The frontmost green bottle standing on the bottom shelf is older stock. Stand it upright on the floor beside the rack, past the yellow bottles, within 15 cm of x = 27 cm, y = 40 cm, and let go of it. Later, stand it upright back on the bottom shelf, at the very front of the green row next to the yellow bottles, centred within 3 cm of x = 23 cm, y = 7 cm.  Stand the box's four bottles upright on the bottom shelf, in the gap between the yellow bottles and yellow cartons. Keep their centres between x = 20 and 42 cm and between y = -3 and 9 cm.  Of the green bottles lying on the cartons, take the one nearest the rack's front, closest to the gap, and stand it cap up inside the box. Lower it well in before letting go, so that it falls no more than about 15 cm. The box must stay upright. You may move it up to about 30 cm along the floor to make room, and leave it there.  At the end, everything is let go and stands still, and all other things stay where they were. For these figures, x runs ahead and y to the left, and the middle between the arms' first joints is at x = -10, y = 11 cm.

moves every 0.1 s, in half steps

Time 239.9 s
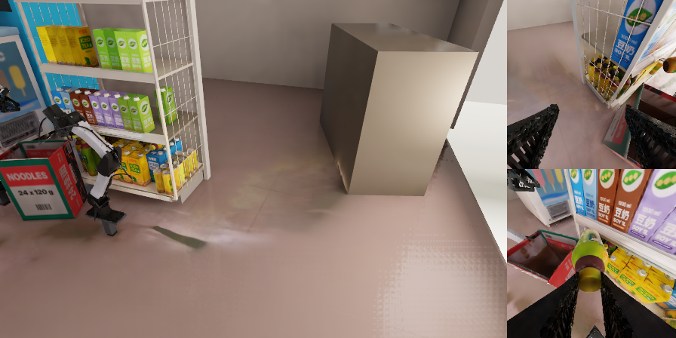C532 R264657591453546575587509549030 L152658662567549555563502422094

R390454488485450486490
R394486482482446483490
R397508477481446481490
R404526475480446481490
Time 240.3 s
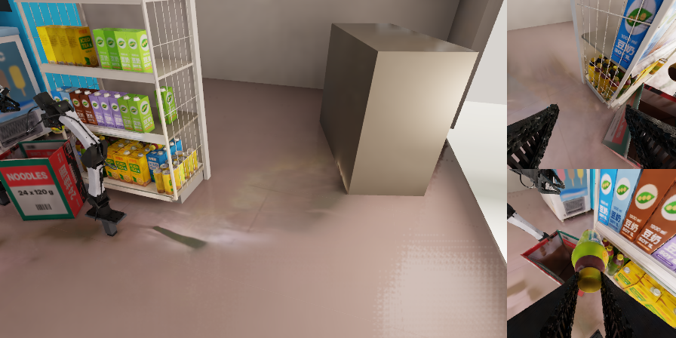C532 R248650593444552564577506563030 L152658662567549555563502422094

R404534475478448484490
R411542475476450484490
R413556476476452482490
R415564476474454483490
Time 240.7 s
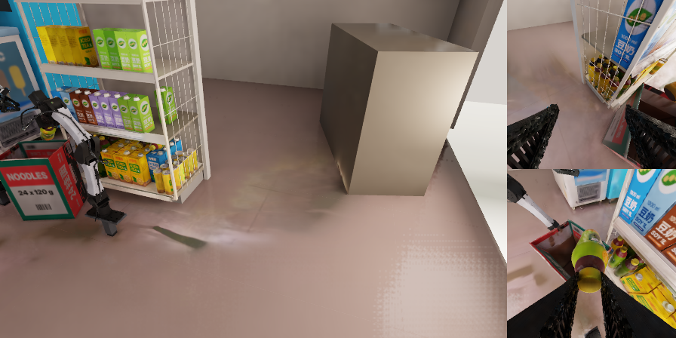C532 R236655594440562551567504574030 L152658662567549555563502422094

R421566476474456485490
R424572477472456484490
R428576478472458484490
R432578477472458484490
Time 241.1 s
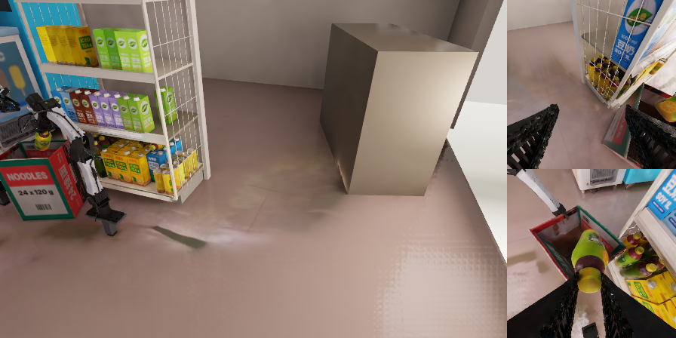C532 R227665595442572538557503582030 L152658662567549555563502422094

R434582474469458482490
R434588474469456482490
R438590475469458480490
R442592474469458480490
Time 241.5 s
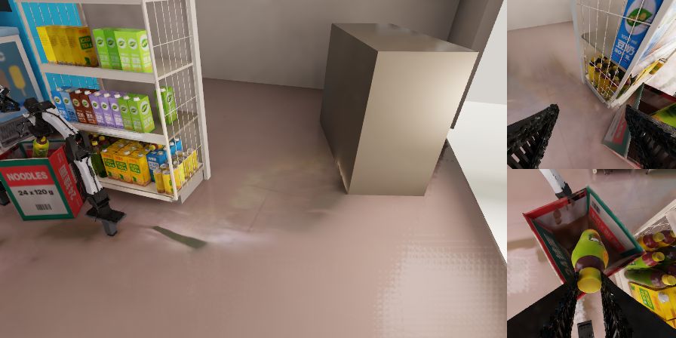C532 R218676597447580526547502588030 L152658662567549555563502422094

R446592473467458481490
R449588472468460483490
R453590470467460481490
R457588469467460481490
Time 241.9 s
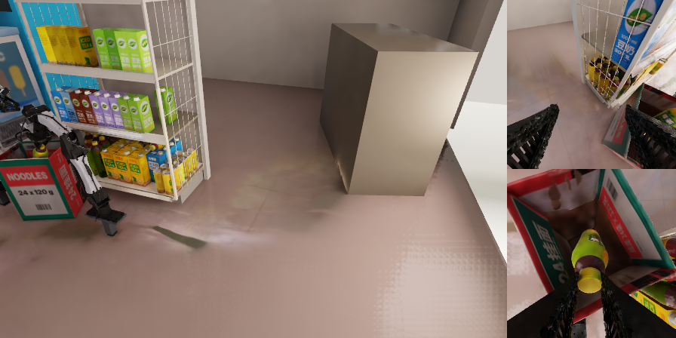C532 R210690600455588516536502593030 L152658662567549555563502422094

R461586468468462483490
R472590465465462481490
R480594462464464480490
R484594463464464478490
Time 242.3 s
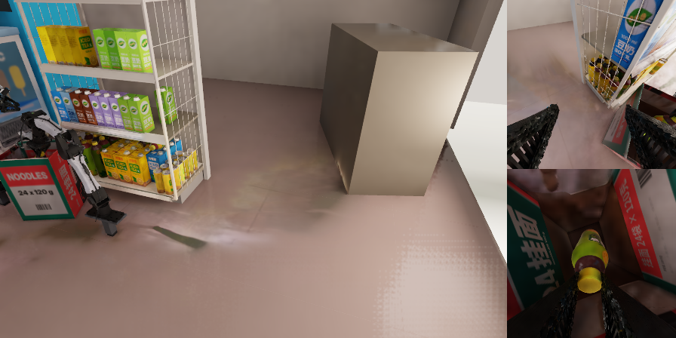C532 R204703602464593508524502597030 L152658662567549555563502422094

R492600461464466478490
R500602460463468476490
R509602455463468476490
R515610454462470472490
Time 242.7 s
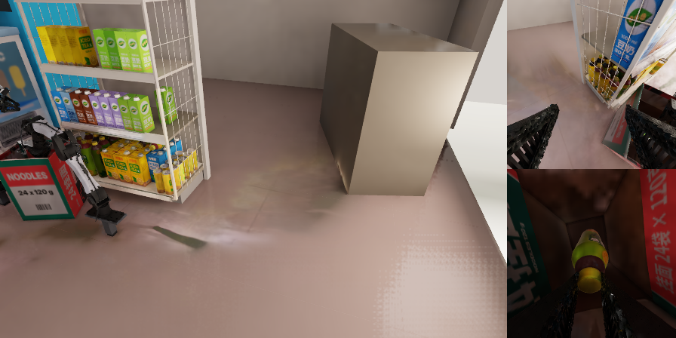C532 R201714603472596503513501599030 L152658662567549555563502422094

R523624451461472468490
R529628451462474466490
R538628446464474463490
R541624443465476463490
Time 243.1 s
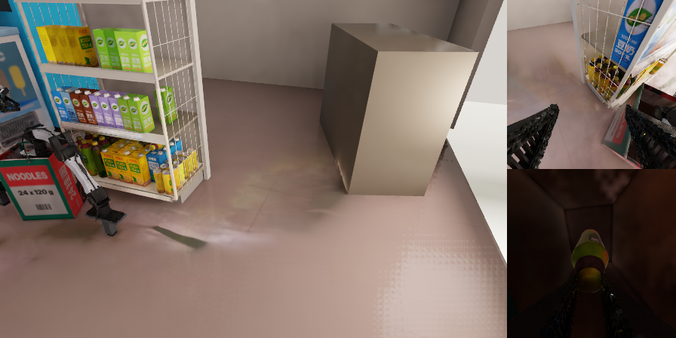C532 R201730604483599498503502600030 L152658662567549555563502422094

R545606442466478464490
R548598437467482466490
R548588431467482466490
R549576426465486469490
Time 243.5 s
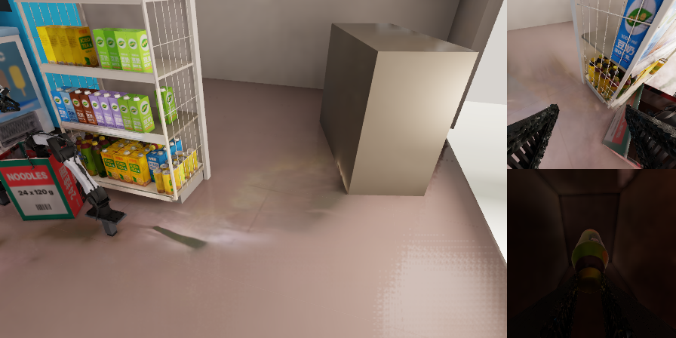C532 R201740605491600499497501600030 L152658662567549555563502422094

R549572426464488471490
R551570428465492473490
R552566430463494474490
R552556432463496474490
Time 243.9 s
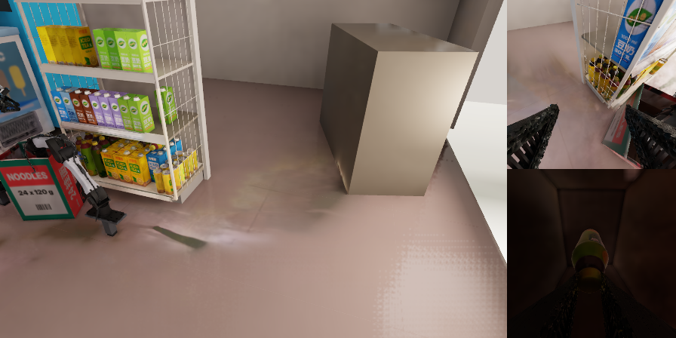C532 R201745605492600499494501600030 L152658662567549555563502422094

R549548435466496477490
R548546439468496478490
R549546441470496478490
R547542444472496477490
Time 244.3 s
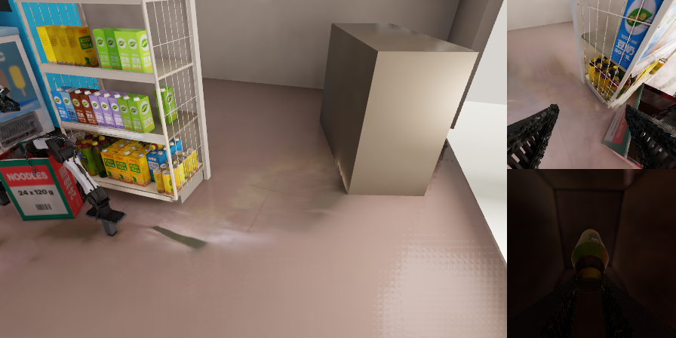C532 R200747606491600501494499600030 L152658662567549555563502422094

R546542444473496479490
R547542442470496478490
R550540437468496476490
R553538434465496475490
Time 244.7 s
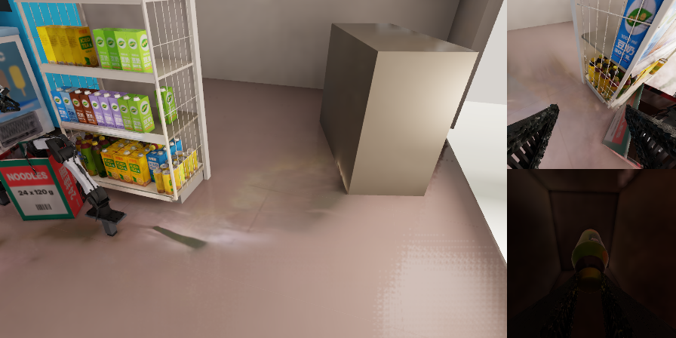C532 R199748607490599504494496600030 L152658662567549555563502422094

R554538431465496475490
R554538431465496475490
R554538431465496475490
R551534434466496477490
R546526440468498478490
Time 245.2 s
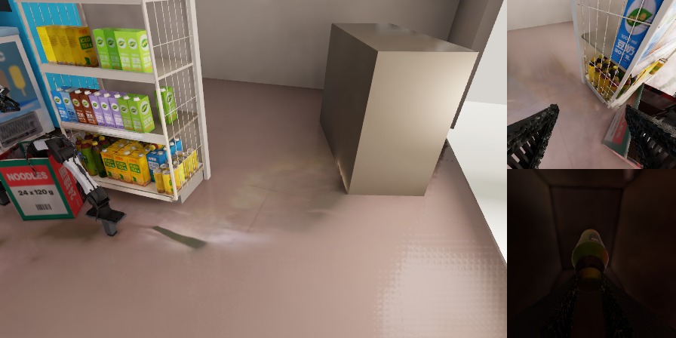C532 R200750607492600502494497600030 L152658662567549555563502422094

R543522443471498480490
R543522443471498482490
R542522445471498482490
R542520447473498481490
R522516464478500484490
R505512482485500486490
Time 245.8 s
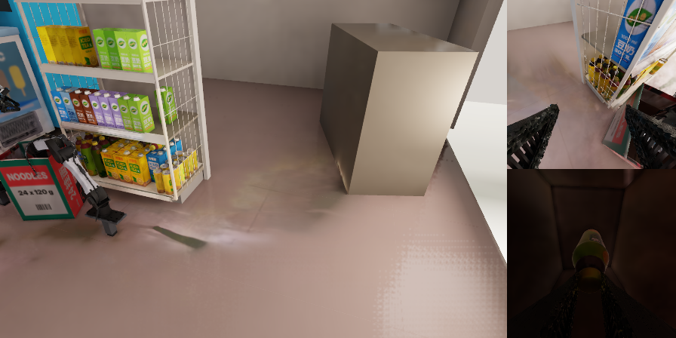C532 R200750606492600501493498600030 L152658662567549555563502422094

R494508494486500488490
R484506503487500491490
R485504505488500493490
R485502507489502497490
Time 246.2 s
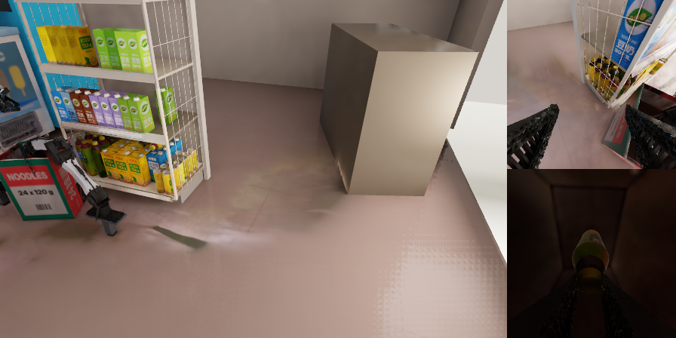C532 R197750608497600499492501600030 L152658662567549555563502422094

R490502503492502500531
R494502502492502502531
R497502503494502502526
R502498512
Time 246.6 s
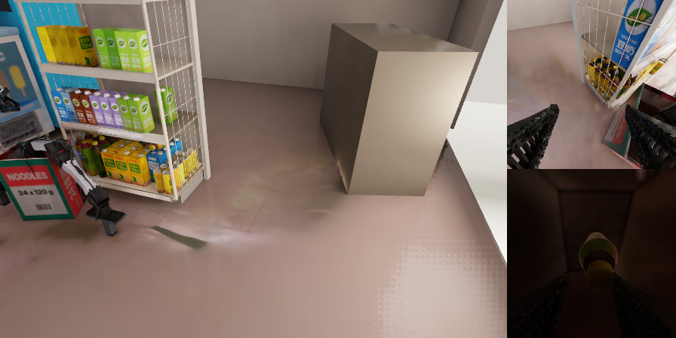C532 R196751606496600493492507599060 L152658662567549555563502422094

R503494518
R503494518
R503494518
R505494515
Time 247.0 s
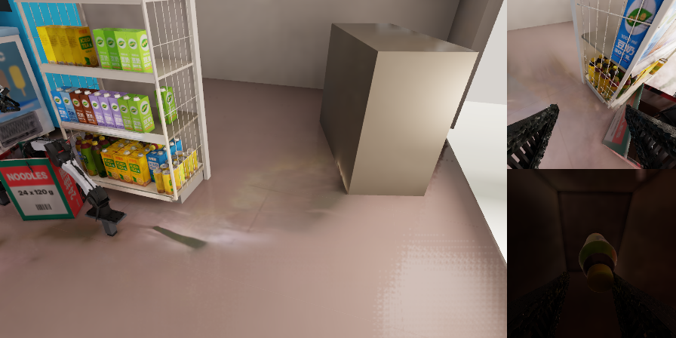C532 R195751606496600493492506599060 L152658662567549555563502422094

R507462510502504501500
R510432505502506506500
R519394500502514514500
R531368492500524521500
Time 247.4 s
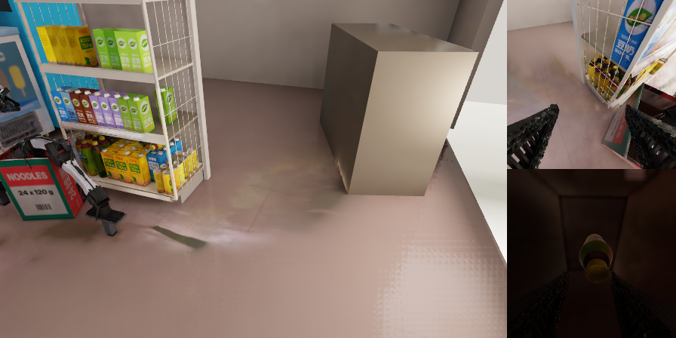C532 R195746607494600493493506600060 L152658662567549555563502422094

R540334486501532531500
R533350486503528529500
R534346481504530532500
R537358478501532531500
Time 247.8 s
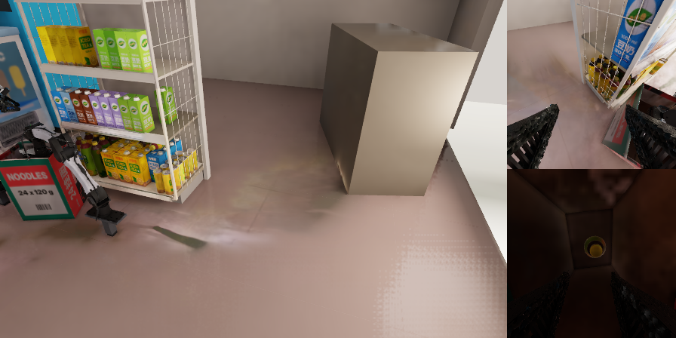C532 R198725605479598497504504600060 L152658662567549555563502422094

R546354473502536533500
R557340476503540537500
R568334477506542540500
R588346481509546541500
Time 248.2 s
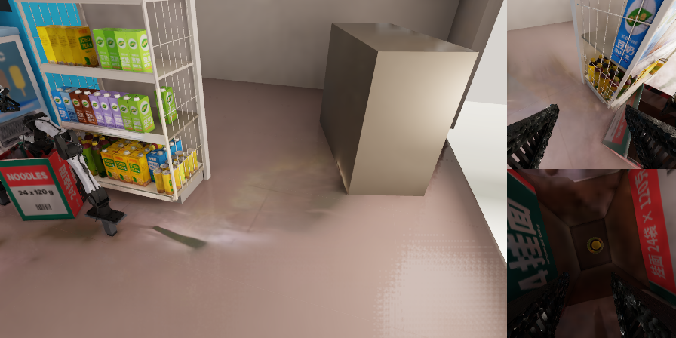C532 R206704602464593503520504598060 L152658662567549555563502422094

R604364483510548539500
R603394489509544535500
R590410501512540534500
R583428510516538531500
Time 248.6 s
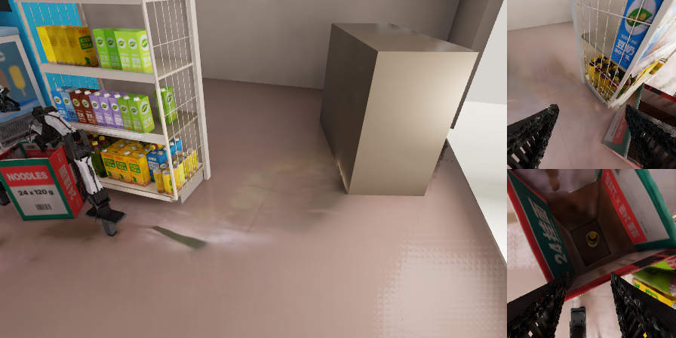C532 R223691598455589511537507593060 L152658662567549555563502422094

R551446516516530524500
R553450515518530526500
R562450517521530527500
R579452518521534527500
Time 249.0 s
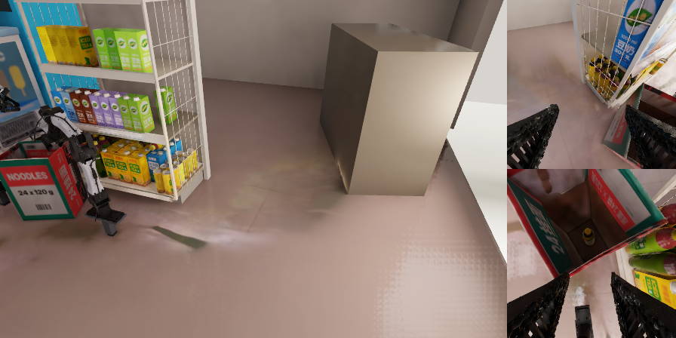C532 R233689597452586517547508588060 L152658662567549555563502422094

R566444517523530526500
R555446516525526526500
R545458517522524523500
R544466520520524519500
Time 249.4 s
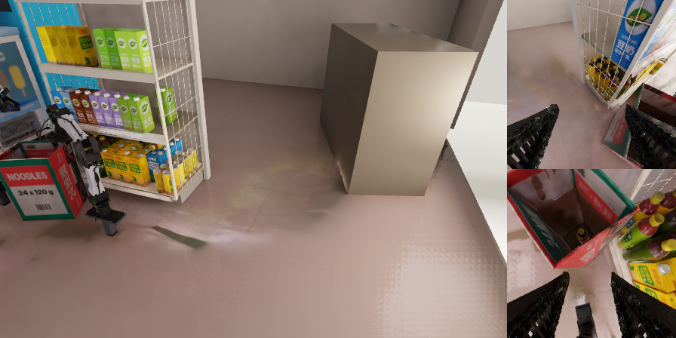C532 R242685596449582525555508583060 L152658662567549555563502422094

R539464519520522519500
R532462517522520518500
R528464516520518519500
R524464518520516519500
